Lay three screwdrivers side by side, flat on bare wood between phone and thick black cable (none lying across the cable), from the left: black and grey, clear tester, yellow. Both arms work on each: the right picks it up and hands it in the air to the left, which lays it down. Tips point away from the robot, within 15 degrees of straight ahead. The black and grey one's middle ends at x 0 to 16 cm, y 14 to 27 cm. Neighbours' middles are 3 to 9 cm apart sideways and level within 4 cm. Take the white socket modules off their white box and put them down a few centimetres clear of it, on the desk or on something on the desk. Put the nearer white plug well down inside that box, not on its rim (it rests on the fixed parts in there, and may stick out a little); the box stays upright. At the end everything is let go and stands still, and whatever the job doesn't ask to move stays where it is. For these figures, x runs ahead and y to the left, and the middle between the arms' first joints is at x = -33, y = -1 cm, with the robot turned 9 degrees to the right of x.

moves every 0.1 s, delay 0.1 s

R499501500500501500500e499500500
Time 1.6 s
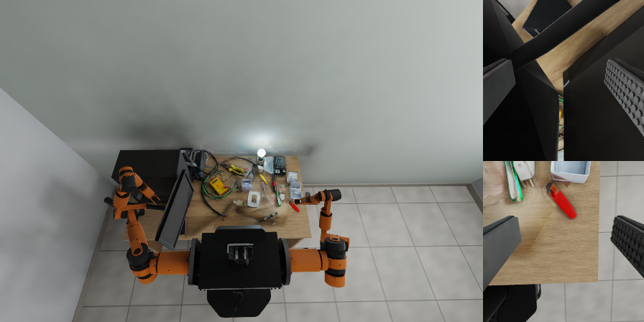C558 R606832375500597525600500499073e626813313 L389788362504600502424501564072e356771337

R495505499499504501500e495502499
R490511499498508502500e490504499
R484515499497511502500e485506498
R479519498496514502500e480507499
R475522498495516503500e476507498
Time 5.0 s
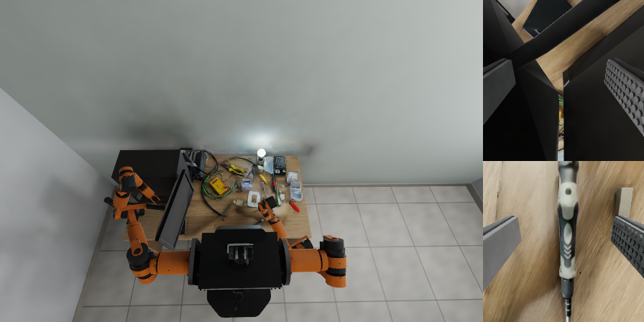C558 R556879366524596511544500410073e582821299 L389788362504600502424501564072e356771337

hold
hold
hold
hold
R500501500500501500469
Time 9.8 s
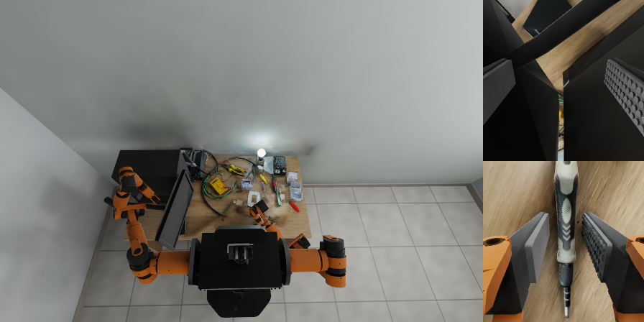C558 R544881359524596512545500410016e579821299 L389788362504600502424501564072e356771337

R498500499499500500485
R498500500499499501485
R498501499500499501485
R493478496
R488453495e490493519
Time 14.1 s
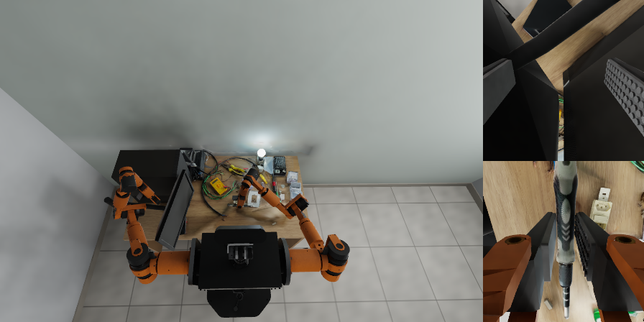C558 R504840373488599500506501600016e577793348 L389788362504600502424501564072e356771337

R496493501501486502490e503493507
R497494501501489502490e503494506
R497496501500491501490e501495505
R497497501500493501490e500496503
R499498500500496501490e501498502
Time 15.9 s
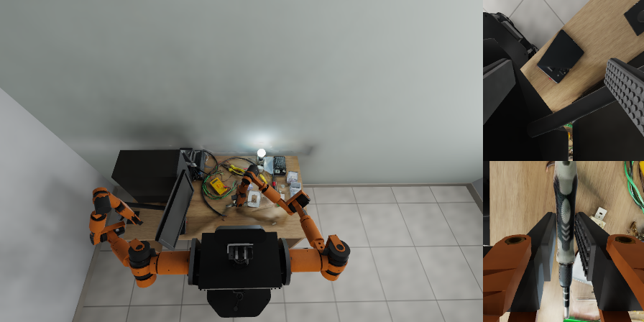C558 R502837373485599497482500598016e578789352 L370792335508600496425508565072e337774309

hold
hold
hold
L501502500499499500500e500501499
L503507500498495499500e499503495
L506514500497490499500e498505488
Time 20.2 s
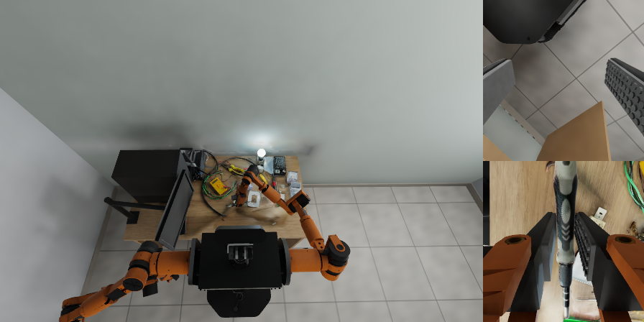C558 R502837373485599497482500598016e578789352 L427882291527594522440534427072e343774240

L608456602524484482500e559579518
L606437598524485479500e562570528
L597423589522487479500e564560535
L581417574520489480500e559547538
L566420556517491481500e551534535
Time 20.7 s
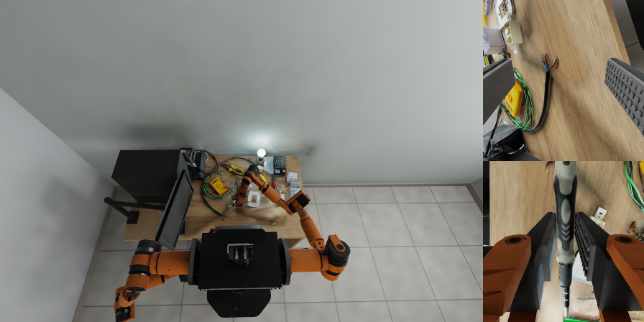C558 R502837373485599497482500598016e578789352 L479848341543561566481578440072e371808251

L546435538513495486500e538522529
L526460520507497492500e522511517
L509485507503499497500e509504506
L502497502
hold
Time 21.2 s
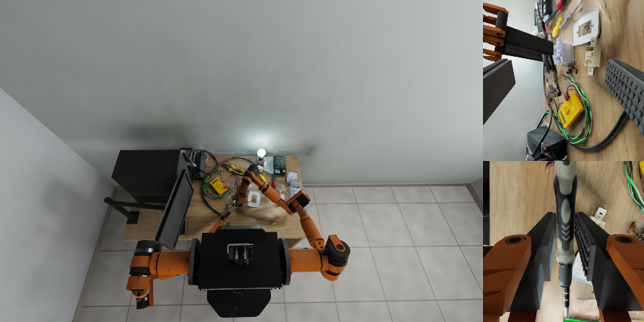C558 R502837373485599497482500598016e578789352 L492830352547546575495586450072e386817261

hold
hold
L500505513499495498500e508503502
L501515541498486493500e528509506
L501521559498480490500e541512510
L500517548498484492500e535509509
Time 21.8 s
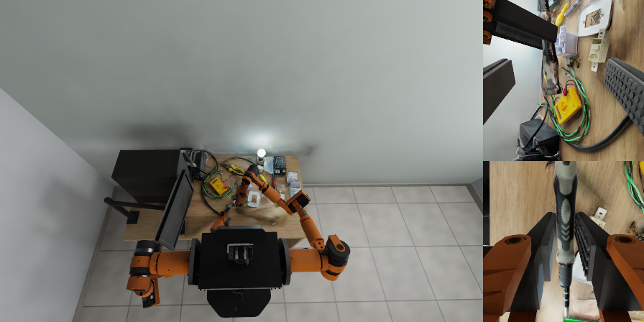C558 R502837373485599497482500598016e578789352 L491836367536545582513585448072e392819263

L501506520499494497500e515503504
L500500504
hold
hold
hold
L500501500500500500460
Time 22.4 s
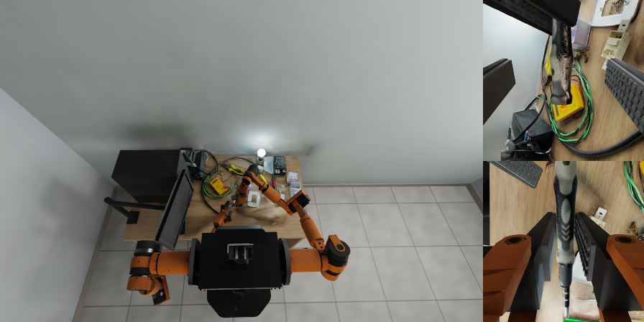C558 R502837373485599497482500598016e579789352 L491837372533544584519584449072e399821265

L500500500500500500460
L500500500500500500460
L500500500501500500460
L500500500500500500475
L500500500500500499483
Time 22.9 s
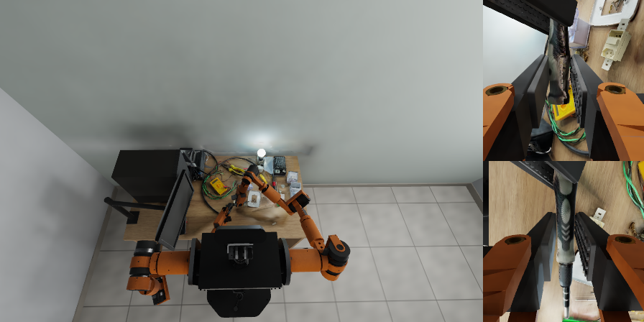C558 R502836374485599497482500598016e579789352 L491837372533544584518584449018e399821265

L500500500500500499483
L500500500500500500483
hold
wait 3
R500499500500500500522
R500498500500500500522
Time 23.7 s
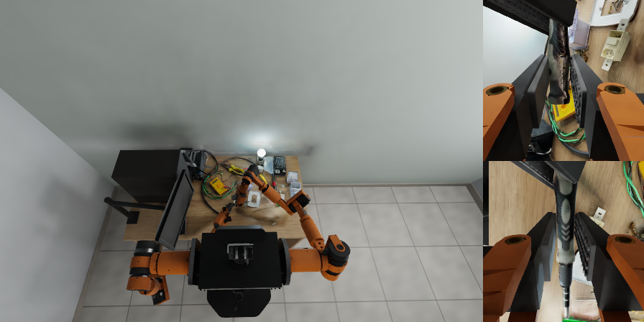C558 R502836374485599497482500598017e578789352 L491838372533544584518584449018e399821265

R501491500500500500519
R502485501500500500505e492499498
R504477501e490497499
R504470500
R502481501
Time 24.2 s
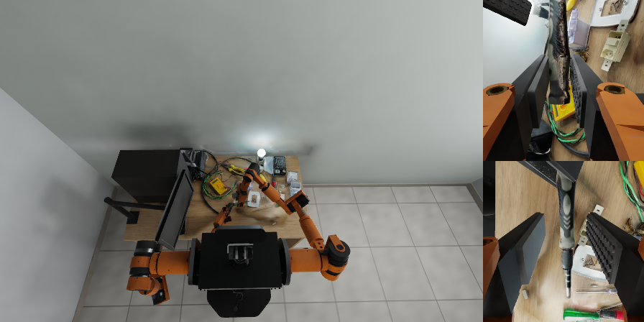C558 R504827374485599497482500598036e576788352 L491838372533544584519584449018e399821265

R500495501
hold
hold
L498502500499498499490e501500498
L489507501495494495490e502500495
L479512502490488490490e503499491
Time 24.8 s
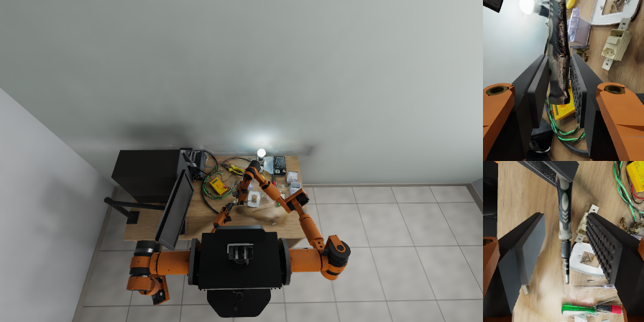C558 R503825374484599498482500598036e576786354 L490838372532544584521583448018e399821264

L470519501486482487490e506499487
L463525497484478484490e507498482
L456530492482474481490e506497479
L452533486481470480490e508497478
L450536480481467480490e510496477
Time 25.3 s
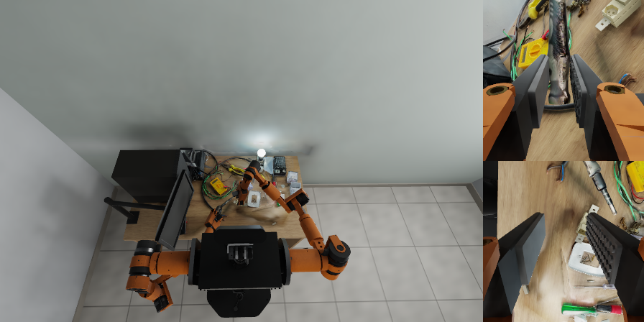C558 R503825374484599498482500598036e576786354 L467853370512563577571549449018e403819254

L452537473481466481490e510495476
L453537467481466482490e510495477
L458534463483467484490e509494477
L462530461485469486490e508494479
L469525462487472488490e507494481
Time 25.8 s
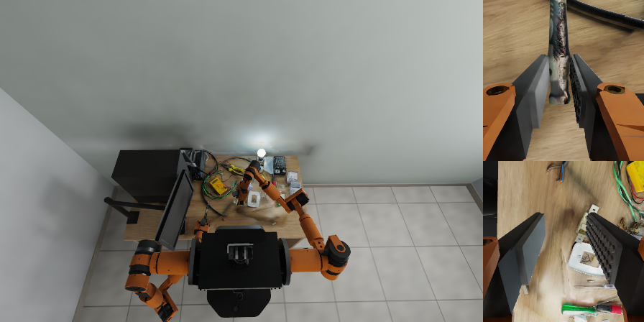C558 R503825374484599498482500598036e576786354 L443871352494584554600509497018e408817243

L476520466489477491490e507495485
L483514474492483494490e505496489
L491508485496490497490e503498494
L497503495499497499490e501499498
hold
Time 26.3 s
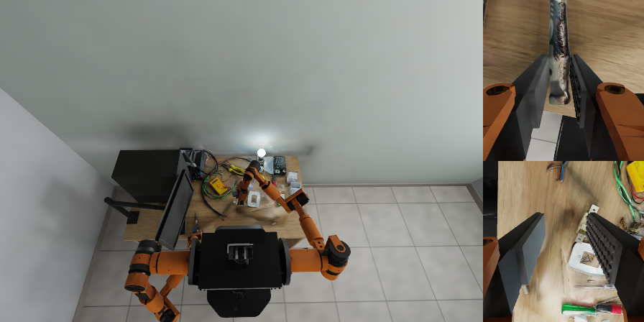C558 R503825374484599498482500598036e576786354 L435878340490590541597500524017e410815237

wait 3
L500501500
L500502500
L500502500
L500503500
L500503500
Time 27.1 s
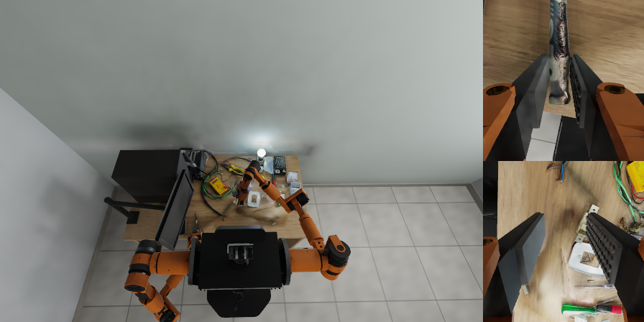C558 R503825374484599498482500598036e576786354 L436878340491590542597499524017e410815237

L500502500
L500502500e506500498
L500503500e506499498
L500503500
L500502500
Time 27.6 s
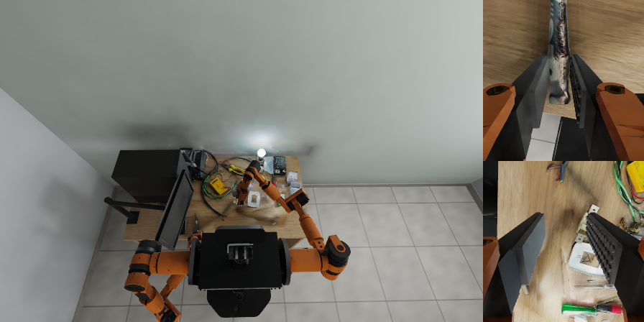C558 R503825374484599498482500598036e576786354 L436880340491591542597499524018e411814236

L500502500
L500502500
L500503500
L500503500
L500502500
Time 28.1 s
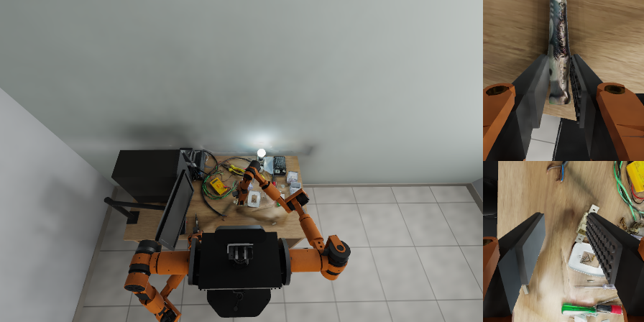C558 R503825374484599498482500598036e576786354 L436881340491590542597499524018e411814236

L501502500
L500500500
L500500500
hold
hold
L500498500500500500540
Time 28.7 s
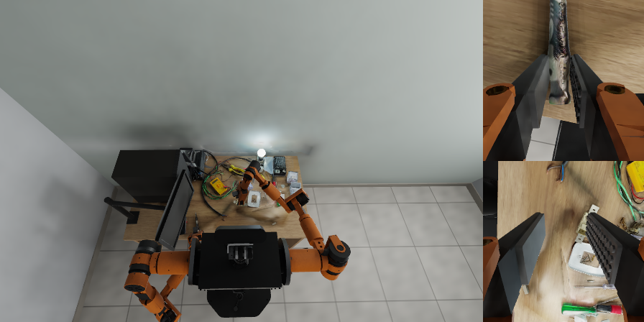C558 R503825374484599498482500598036e576786354 L436881341491590542597499524018e411814236

L500495500500500500540
L500485500500500500540
L500476500500500500531
L513469498500500500517
L526465496500500500509
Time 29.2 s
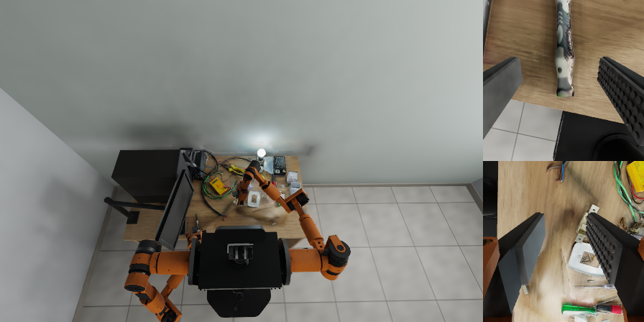C558 R503825374484599498482500598036e576786354 L437872339490591541597500524069e414814236

L518479498
L504495501
hold
hold
hold
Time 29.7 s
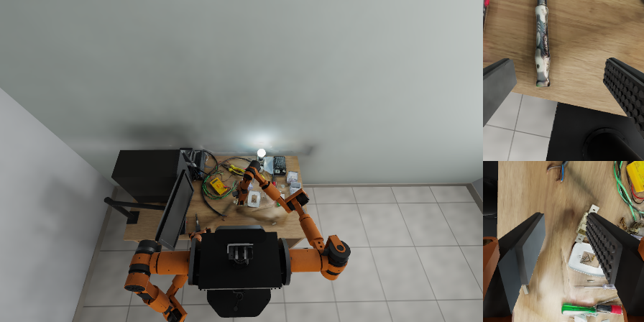C558 R503825374484599498482500598036e576787353 L443866339491591541597498524070e420815238

hold
R500503503500504501500e501503498
R499510513501513504500e505512491
R500519525501525507500e510523482
R507528536501536510500e514532474
R521537545502543510500e518538466
R538544550502548509500e520539459
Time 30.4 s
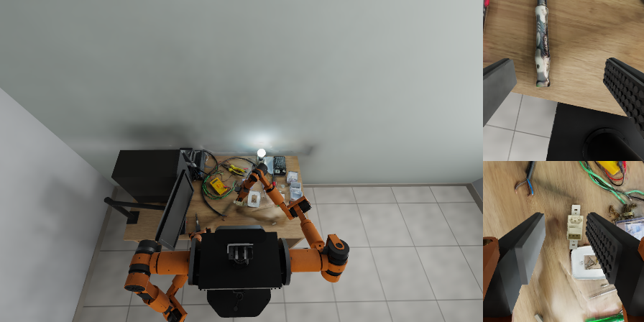C558 R506837390473596512536499593036e581798342 L443866339491591542597498524070e420815238

R556549547502550508500e521538454
R572550541503548506500e521534452
R580548531504543503500e520528454
R580542519504537500500e517522459
R566531511504527499500e513515469
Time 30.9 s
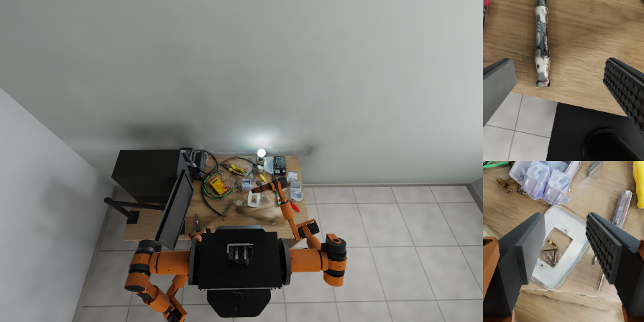C558 R543861411486591538594501533036e591814322 L443866339491591542597498524070e420815238

R540519503502515499500e508508481
R515507500500505499500e502503494
R502501500
hold
hold
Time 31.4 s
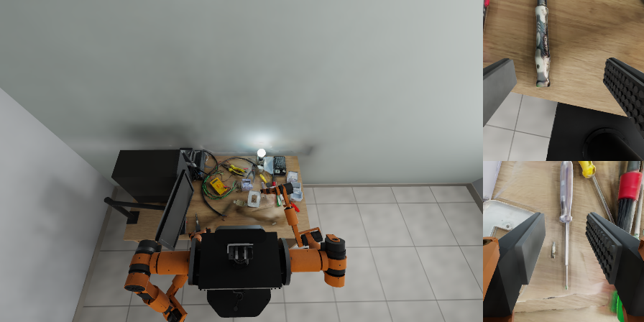C558 R553866412492591541598499520036e594817315 L443866339491591542597498524070e420815238

hold
R499508506e499499501
R497528518e495498504
R497542524e492497506
R498536517e494498505
R498514507e498499502
R499502501
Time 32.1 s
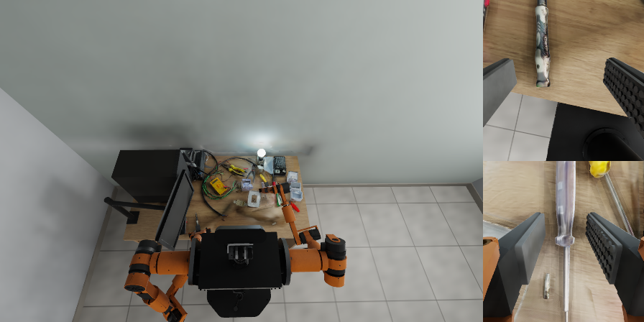C558 R552881420492591541598500520036e592817317 L443866339491591542597498524070e420815238

hold
hold
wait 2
R500500499500500501464
R501501499500500501464
R501501499500500500476
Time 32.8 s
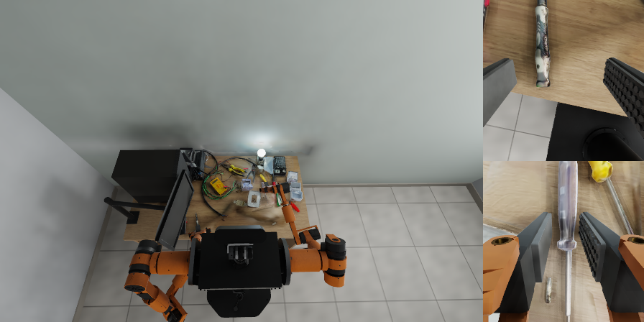C558 R551880420491591541598500520016e592817317 L443866339491591542597498524070e420815238

R500501498500499500485
R500501498500499500485
R501500499500500500485
R502478490
R504457480
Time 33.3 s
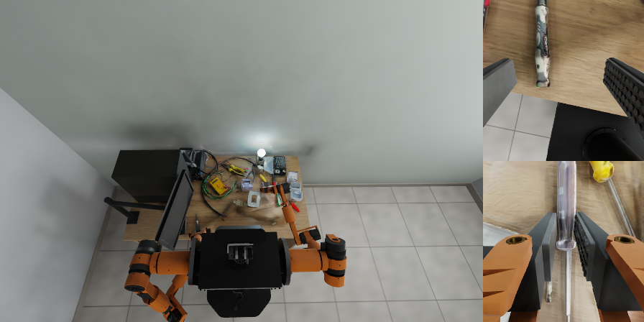C558 R552877418491591541598500521016e592817317 L443866339491591542597498524070e420815238

R504451482
R503449488
R502473493
R500494499
hold
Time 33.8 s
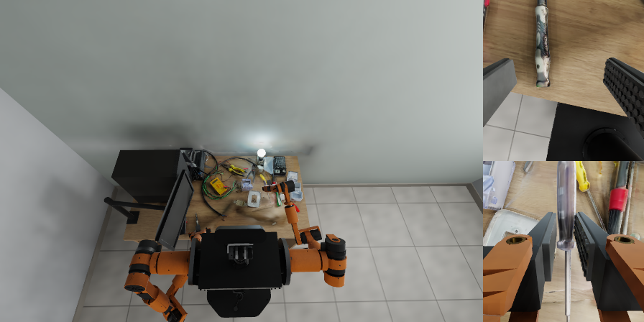C558 R553858413491590542598500521015e593816317 L443866339491591542597498524070e420815238

hold
hold
R494498499500497500490e500499502
R475493497500489501490e499497508
R454486492499479501490e496493516
R439480486498469500490e494488525
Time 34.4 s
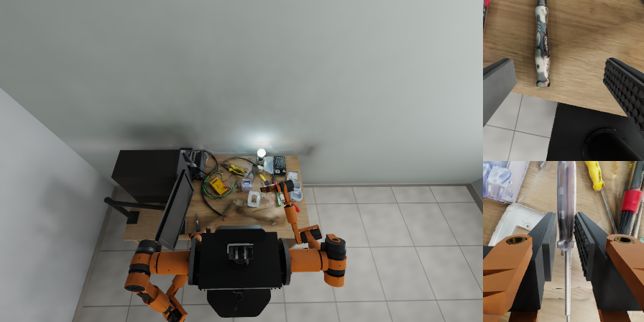C558 R543856410484591538593501537015e593814321 L443866339491591542597498524070e420815238

R430475478499462499490e494484530
R429473468499458499490e494481533
R436474460499455498490e493479533
R448475456500455497490e493477533
R460477455500457497490e494476531
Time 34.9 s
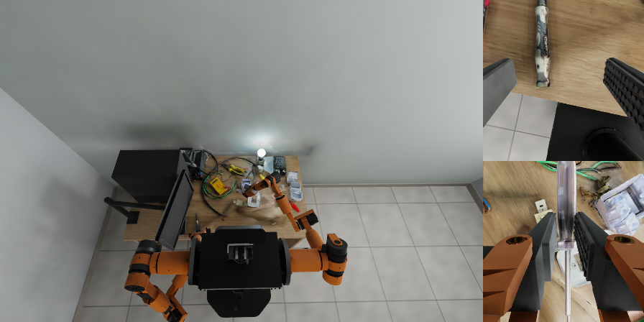C558 R509843391465593514536499593015e589805336 L443866339491591542597498524070e420815238

R473481458499461496490e494477528
R484485464499468497490e495480523
R492490473500476497490e497485516
R496495484500486498490e498491510
R499498495500495499490e500496504
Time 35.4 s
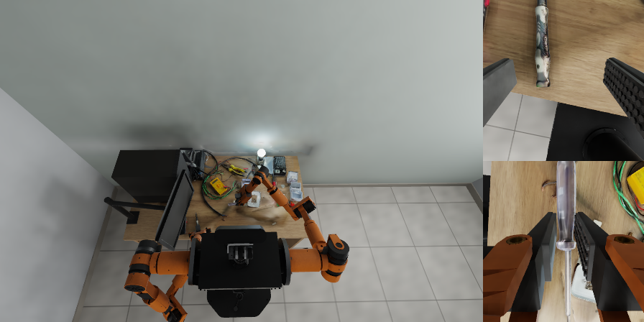C558 R501836374468595496485500599015e587797347 L443866339491591542597498524070e420815238

hold
hold
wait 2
L502499503501502501500e498500500
L507495513504508503500e495502504
L513489525508517506500e491504509
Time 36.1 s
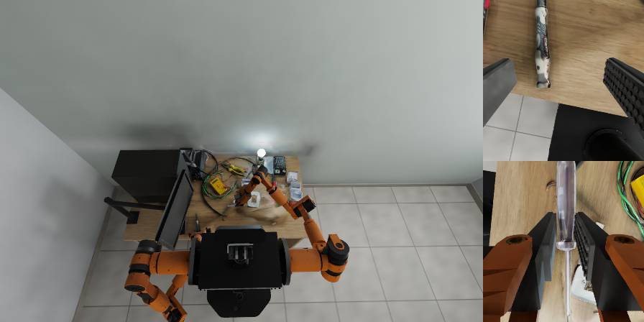C558 R501836374468595495482500598015e586796348 L444866341491589544598500519070e418816240

L520484535512524509500e488505513
L527479540515528512500e485507518
L533474542517532516500e484507522
L539471540519535519500e483507525
L544470535520535520500e481506525
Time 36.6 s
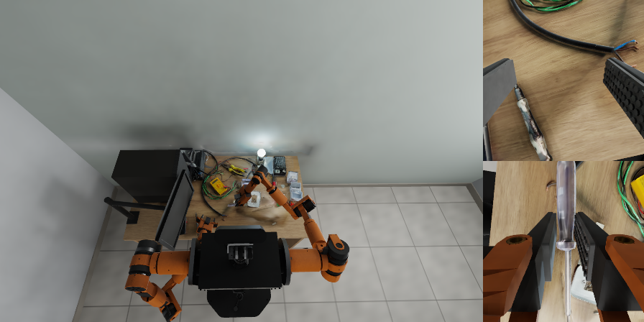C558 R501836374468595495482500598015e586795348 L457855360501574567593525472070e412818247

L547470528520535521500e482505526
L547472519520533522500e482504525
L546477511519531521500e483502523
L541481506518527519500e485501520
L534485501515522515500e487500516
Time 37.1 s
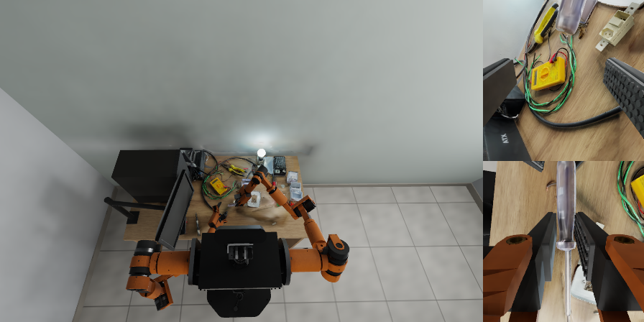C558 R501836374468595495482500598015e586795348 L484840372526549583537575445070e402820260

L524491498511516512500e491500512
L514495498507509507500e495500507
L505498500502503502500e498500503
hold
hold
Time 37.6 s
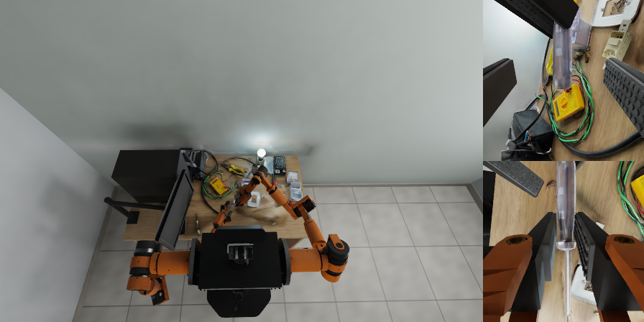C558 R501836374468595495482500598015e586795348 L491837372534543584519584449070e398820264

hold
hold
L500501500500500500460
L501501501500500500460
L501501502500500500460
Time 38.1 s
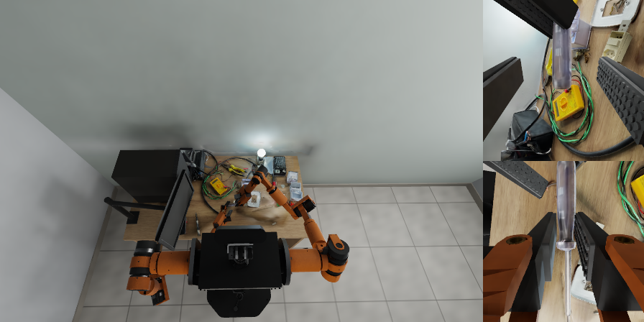C558 R501836374468595495482500598015e586795348 L491837372534543584519584449052e398820264

L501501502500500500460
L500501501500500500476
L500500501500500500486
L500500501500500500486
L500500500500500500486
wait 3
R501499500500500500520
R501498500500500500520
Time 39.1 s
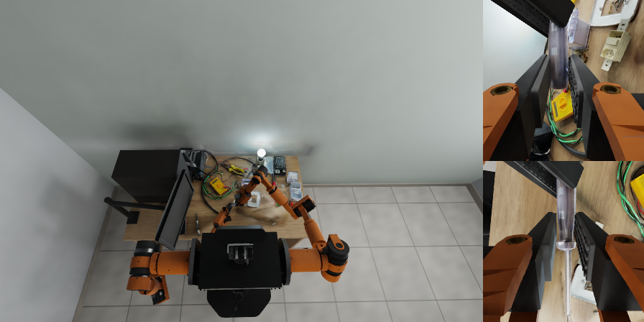C558 R501836374469595495483500598016e586795348 L491838372534544583519584449015e398821265

R503492501500500500517
R505486502500500500505
R508477502e494497502
R510470502e492495503
R505482501
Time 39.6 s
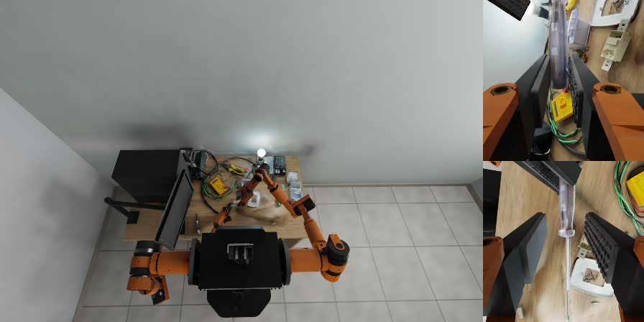C558 R504828374469595494482500598033e585794349 L491838372534544583519584449015e398821265

R501496500
hold
hold
L498501500499498499490e501500498
L492505501496494495490e504500494
L484511502491488490490e508500488
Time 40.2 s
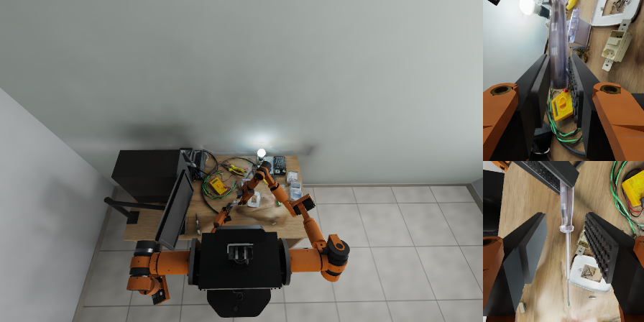C558 R504825374469595495482499598033e584793350 L491838373533544584522583448015e399821264

L476517500487483487490e512500484
L470523497485478483490e515499480
L465528493483474481490e517498477
L463533486481471480490e520497475
L461536479480468480490e522495474
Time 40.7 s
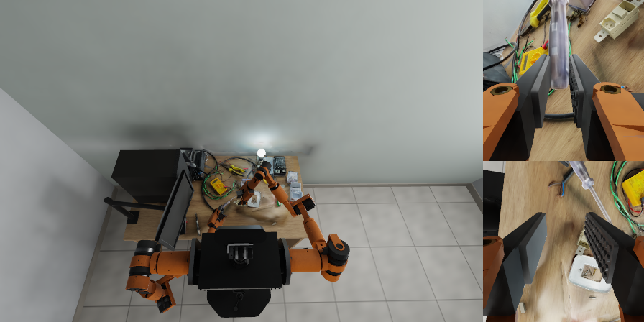C558 R504825374469595495482499598033e584793350 L473851370513561579571550450015e408819253

L461539472480467480490e522494472
L463539466481466481490e521492472
L466538460482467484490e521491474
L470534458484469486490e519490476
L476529459486472489490e517491479
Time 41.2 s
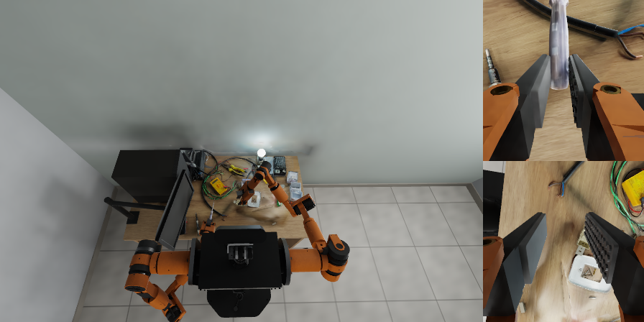C558 R504825374469595495482499598033e584793350 L455870354496581558599511492015e418816241

L482524462488477492490e514492483
L488517471492483494490e510493487
L493509483495490497490e505496492
L498503493498497499490e502499498
hold
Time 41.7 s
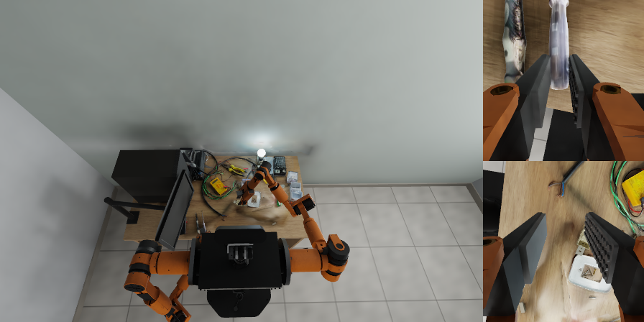C558 R504825374469595495482499598033e584793350 L448879339490590541597500524015e424813234

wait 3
L500501500
L499502500
L500502500
L500503500e487505508
L500503500e484505509
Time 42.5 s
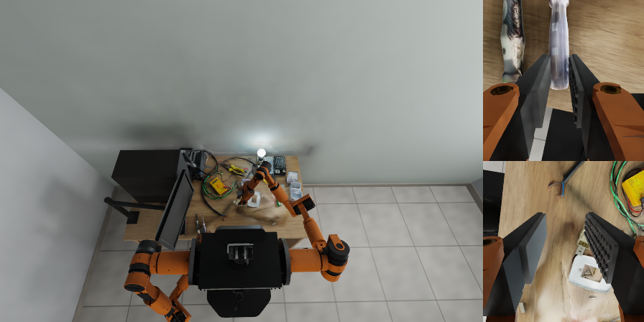C558 R504825374469595495482499598033e584793350 L448880338490591541597499524015e424813234

L499502501
L500502500
L500503500
L500503500e492503505
L500500500
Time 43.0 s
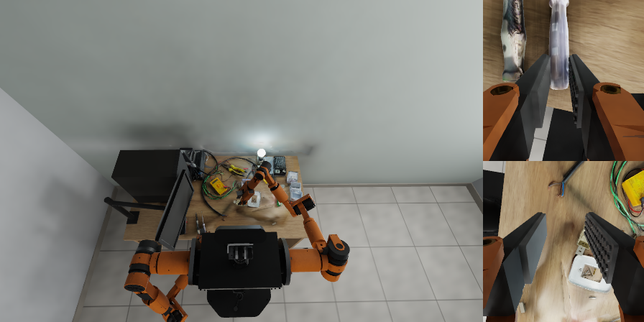C558 R504825374469595495482499598033e584793350 L447881338490590541597500524015e420814236

L500500500
L500500499
hold
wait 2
L501491500500500500540
L500483500500500500540
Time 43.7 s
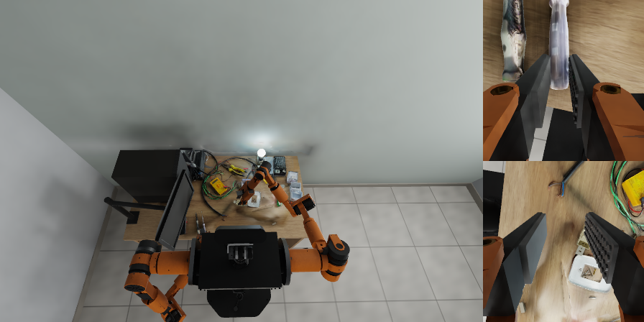C558 R504825374469595495482499598033e584793350 L447881338490591541597500524017e418815237

L499468500500500500540
L500455500500500500533
L501472500500499500520
L500494500500499500511e497502505
Le493502503
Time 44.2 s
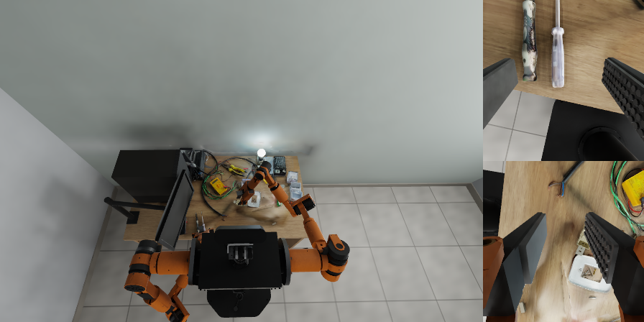C558 R504825374469595495482499598033e584793350 L448866338490591541597499525071e423815238

hold
hold
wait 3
R501504507499504501500e504503498
R506514526499515504500e513509493
R516528550499528507500e524517487
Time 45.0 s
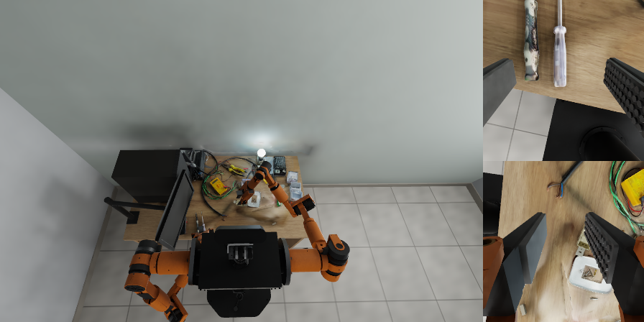C558 R505827379465594497492500600033e588795348 L447866338490591541597500525071e421815239

R534541569498537507500e533521481
R556552579499542506500e539522477
R576558579502544505500e542522472
R593561569503542502500e541520470
R595553553503535500500e535515473
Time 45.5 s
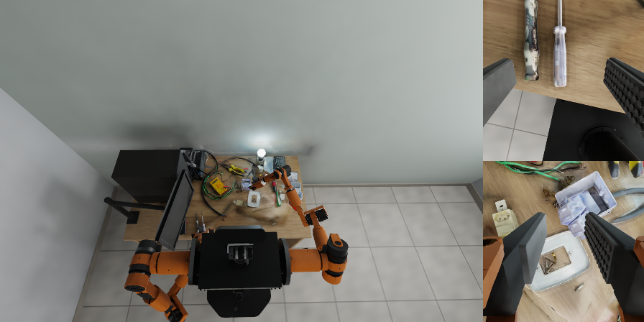C558 R531851416462589524558502581033e604804339 L447866338490591541597500525071e421815239

R581540537503526500500e528510478
R552525519502516499500e517506486
R521510506501506499500e507502494
R503502501
hold
